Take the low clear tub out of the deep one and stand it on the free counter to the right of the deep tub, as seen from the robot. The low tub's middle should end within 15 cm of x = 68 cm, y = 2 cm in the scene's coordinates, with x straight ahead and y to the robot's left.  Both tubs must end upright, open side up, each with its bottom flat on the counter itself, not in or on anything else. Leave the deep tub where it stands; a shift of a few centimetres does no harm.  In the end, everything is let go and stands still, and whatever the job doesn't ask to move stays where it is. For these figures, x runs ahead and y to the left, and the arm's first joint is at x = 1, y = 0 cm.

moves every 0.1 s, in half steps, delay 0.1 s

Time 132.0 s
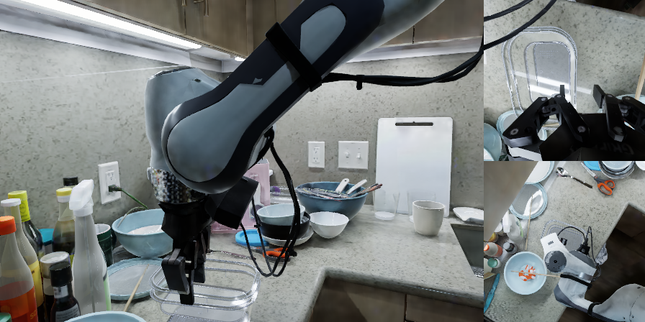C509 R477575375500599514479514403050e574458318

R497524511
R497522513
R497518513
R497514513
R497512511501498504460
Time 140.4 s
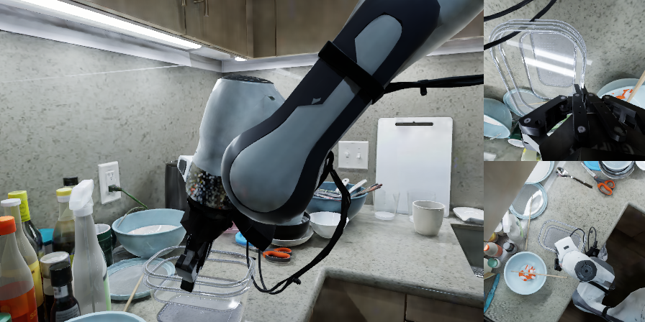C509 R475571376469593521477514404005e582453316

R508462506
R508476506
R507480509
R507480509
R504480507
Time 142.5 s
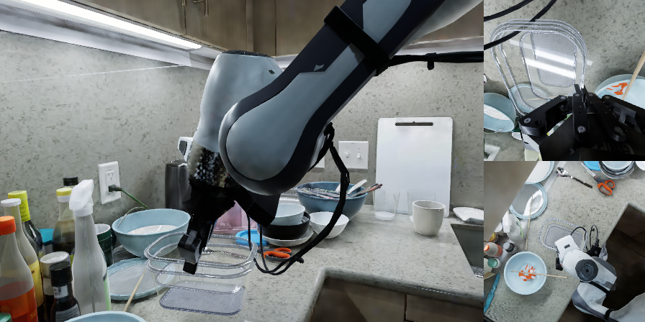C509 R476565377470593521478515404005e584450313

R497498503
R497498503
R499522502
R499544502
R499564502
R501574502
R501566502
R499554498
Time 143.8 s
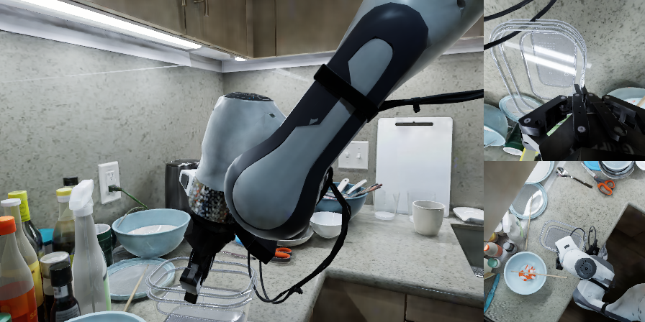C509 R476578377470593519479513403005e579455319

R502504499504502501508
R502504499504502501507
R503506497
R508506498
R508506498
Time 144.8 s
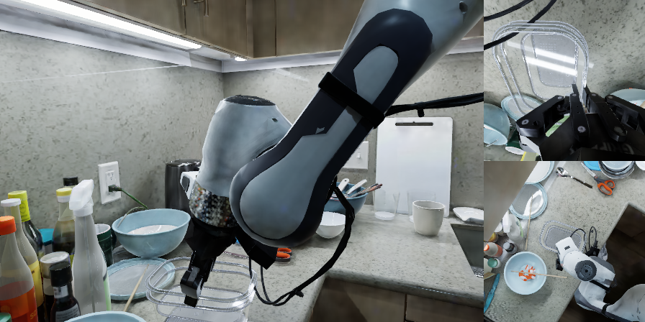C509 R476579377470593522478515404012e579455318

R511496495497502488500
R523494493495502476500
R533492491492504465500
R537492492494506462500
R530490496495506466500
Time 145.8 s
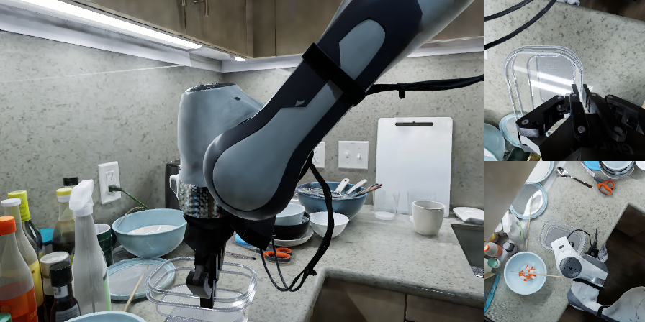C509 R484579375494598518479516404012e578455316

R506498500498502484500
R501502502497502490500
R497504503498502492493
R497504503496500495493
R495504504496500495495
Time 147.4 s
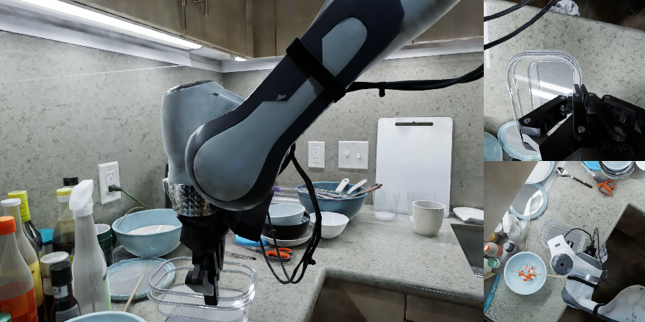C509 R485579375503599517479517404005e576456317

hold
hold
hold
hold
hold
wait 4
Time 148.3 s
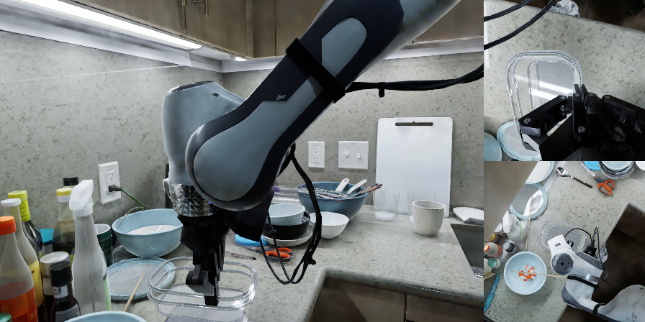C509 R485579376503599516480516403005e576456317

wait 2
R502512501
R502514501
R502514501
R501514502
R500512500
R498510501
R498510499
R498508499
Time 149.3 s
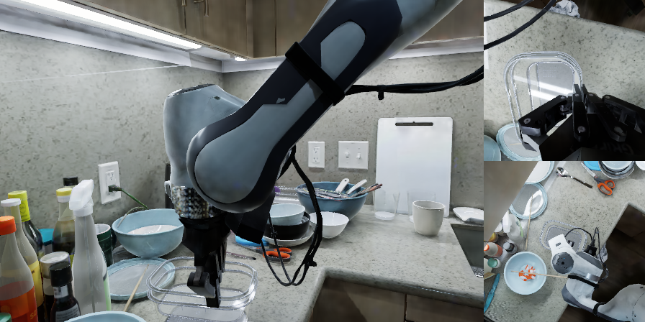C509 R486580376503599516479516403005e576457318

R498508499
R498508499
R498506499502500501490
R498504499
R498504499
R498504499
R498504499
R498504499
R498504499
R498504499
R498504499
R497496497503498512496
R495494497505496519496
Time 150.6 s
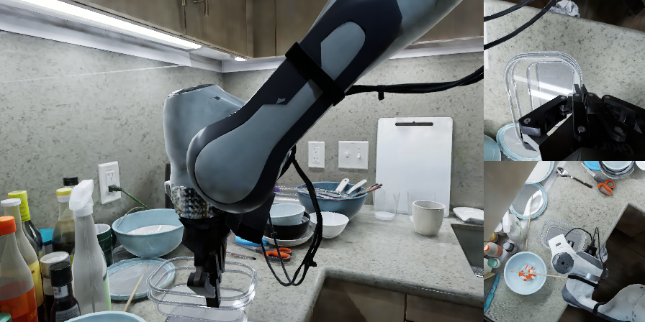C509 R485580376502599516479516403005e576456318

R497496497508496527496
R501494496509494531496
R501494496508494535496
R501494496508494535496
R502490493507494533496
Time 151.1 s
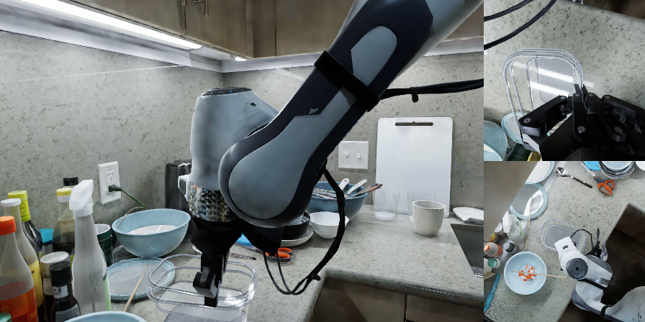C509 R484580376486597520479517404005e580454316

R502490493507494531496
R504488493506496527496
R504490493504496522496
R506490492502498514496
R506492492502498506496
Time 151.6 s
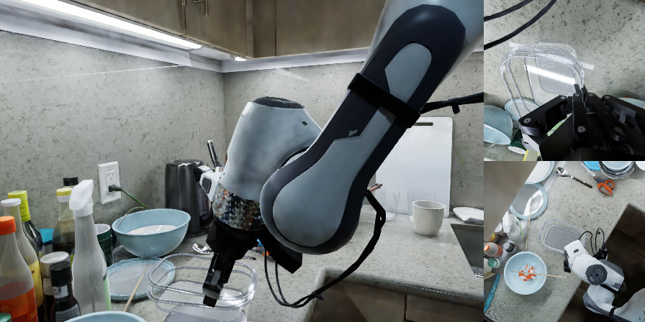C509 R484579376467592523479517404005e583452316

R506492492
R507492494
R507494494
R507496494
R500500500
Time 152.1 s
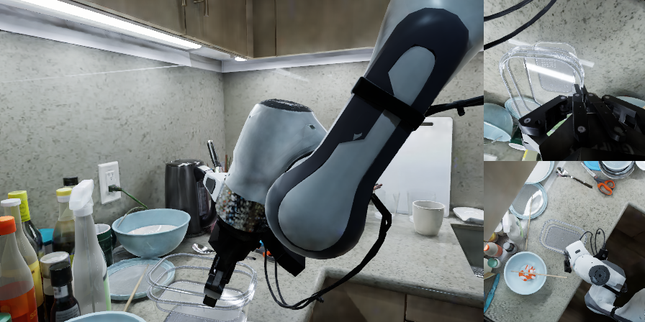C509 R484579376465591523480517404005e583452316

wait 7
R500496500
R500492500499500496496
R500482500497500490496
R500474500498500486496
R500466500497500482496
R498458501497500482496
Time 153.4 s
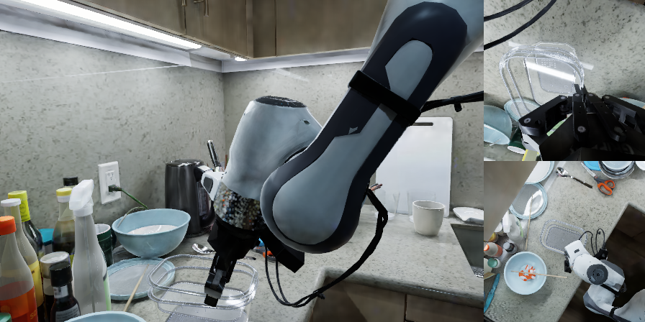C509 R484579376469593522480517403005e583452316

R494462502499500488496
R493468504500498494496
R492478502
R495486504
R493488504
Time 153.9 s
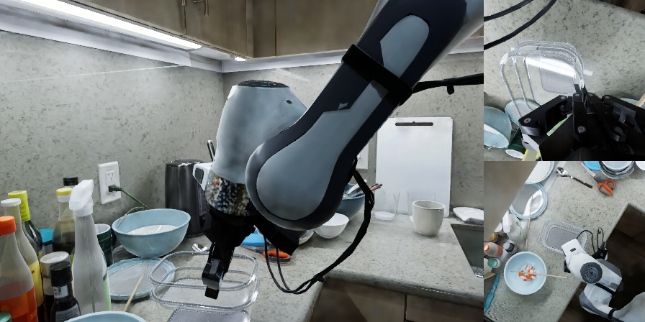C509 R485575376475594521481517403005e584451314

R493486504
R493488504
R495490504
R499494502
R501496502
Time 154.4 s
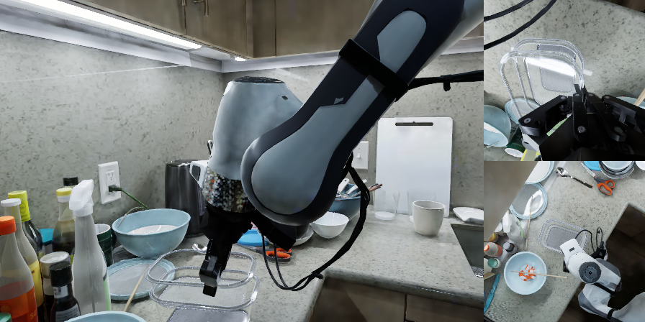C509 R484574376476595521482517403005e584451314

hold
hold
hold
hold
hold
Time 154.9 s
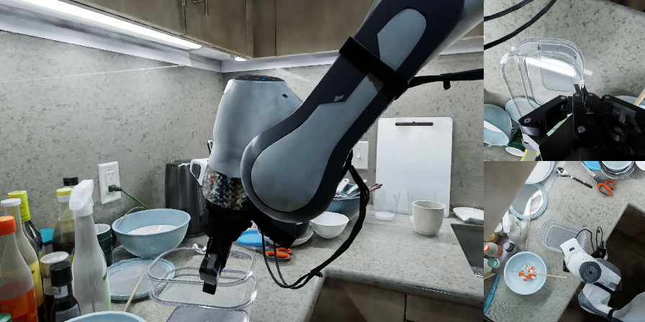C509 R484573376475595521482517403005e585450313

hold
R502482499
R502462501
R514440519
R522424535
R535438559
R543458573
R543480573501502498496
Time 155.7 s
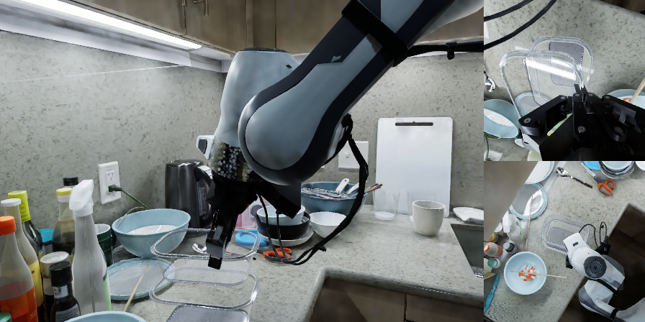C509 R487563382475594521482517403005e588448311

R542496575
R541502578
R536506577
R536510583499500498496
R537516587
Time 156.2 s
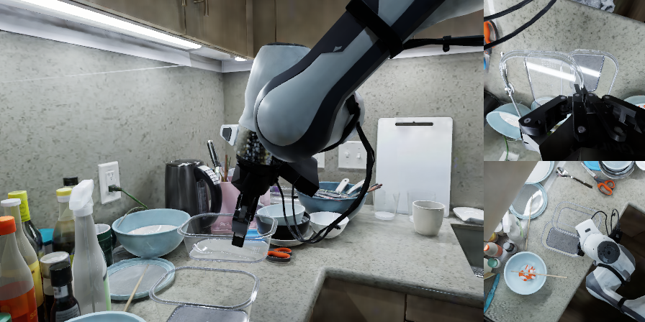C509 R497561395476595522481518403005e591448312

R532518584
R532530584
R530542585499500498496
R527546580
R520564571
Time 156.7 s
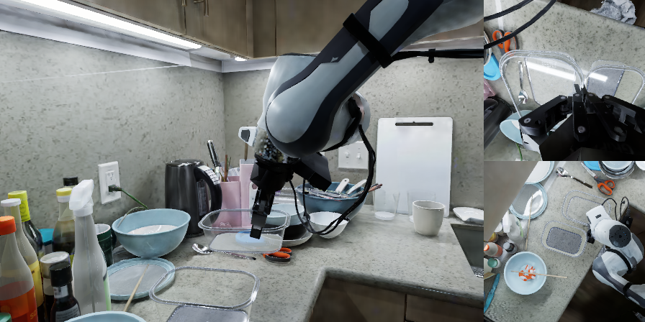C509 R505563408478595522481518403005e592450318

R516580564
R509582554
R502592543
R496600537
R492594529
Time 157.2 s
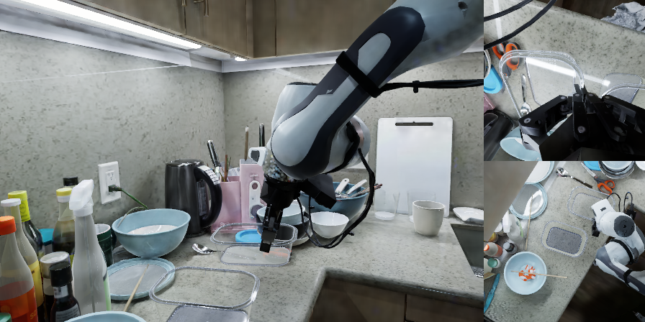C509 R510575415478595520481516403005e590455327

R491588526506498500496
R489572522506500500496
R489558520506500500496
R488542518506500500496
R488530518506502500496
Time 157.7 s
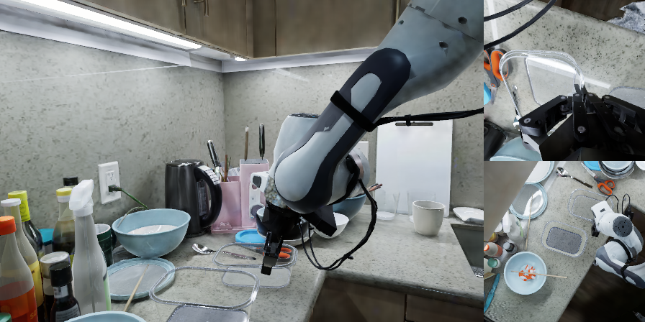C509 R510588416477595520482516403005e588460333

R490522517506502498496
R492520515506502498496
R492518515506502498520
R494518514506502498520
R494518514506502498520
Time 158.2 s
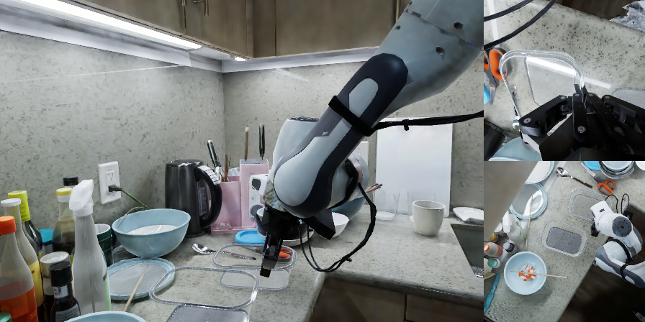C509 R509589417477595520483517403007e587461334

R494518514506502498515
R493518510504502499506
R493516506
R497508503
hold
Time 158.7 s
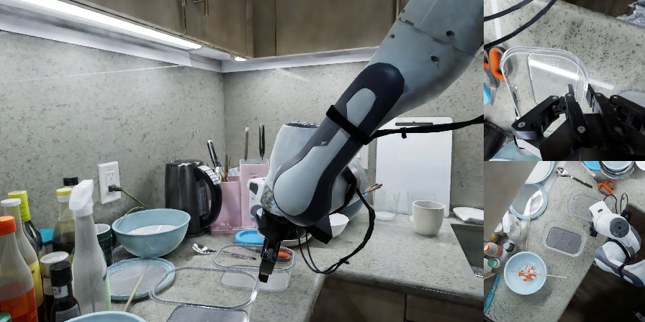C509 R508591418478595523482519403024e585463335

hold
R502496499
R503496497
R503498497
R507484494
R510470491
R516442483
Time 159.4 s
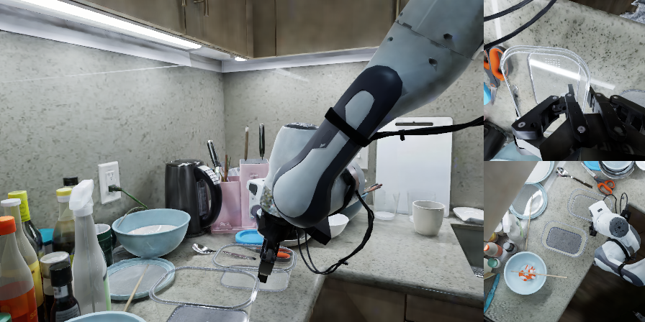C509 R508591419478595523482519404024e585463335

R522416475
R531398464496500499512
R539386454496500499512
R538398452494500500540
R538416452495498497540
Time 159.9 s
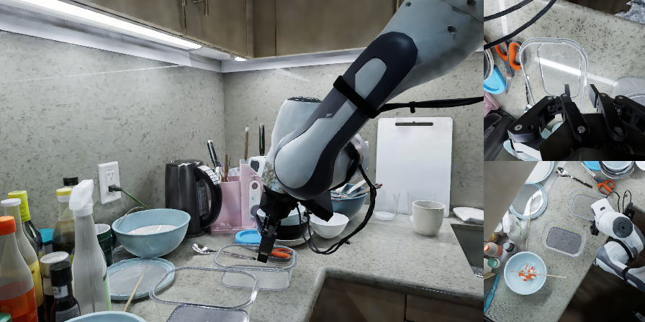C509 R509577419477594525480521404036e589457329

R531450456493496498540
R523478462493496498540
R519496470494494500534
R514504475494494500526
R512502478494496500517
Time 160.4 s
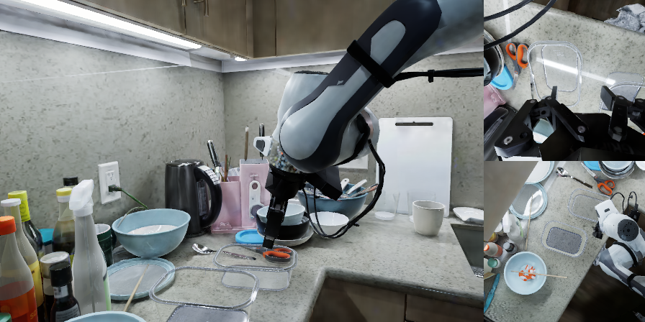C509 R512568416478594525480521404077e592452322

R509500481496496499508
R508498483
R507496488
R506494492
R503496497
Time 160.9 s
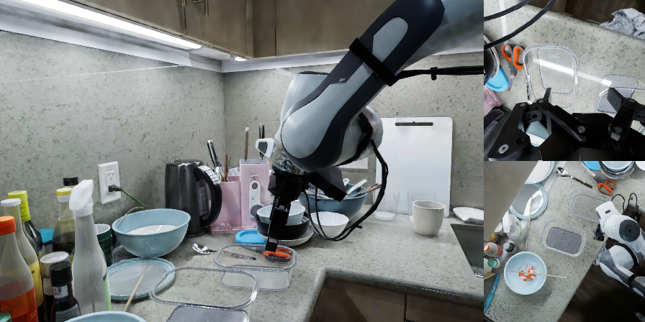C509 R513569414478595523481519404089e593451321

hold
hold
hold
hold
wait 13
R497498503
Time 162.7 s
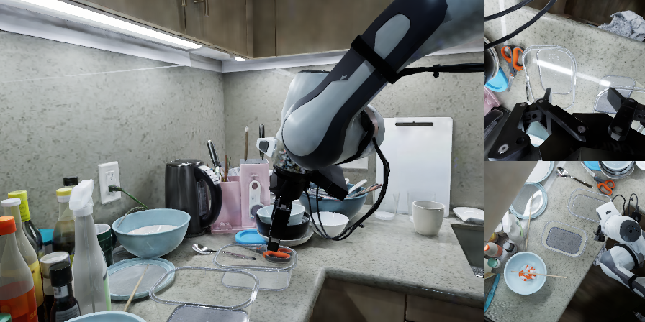C509 R514569413478595523482519404089e594451321

R497498503
hold
hold
hold
hold
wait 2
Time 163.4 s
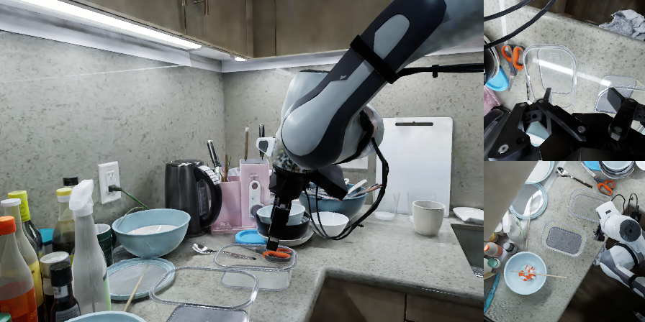C509 R513569413478595523481519404089e593451321

hold
hold
hold
hold
hold
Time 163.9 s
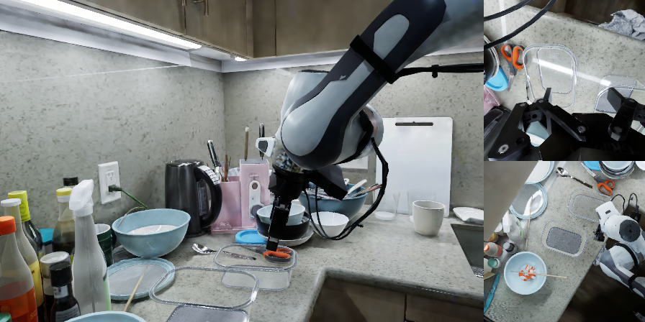C509 R513569413478595523482519404089e593451321

done
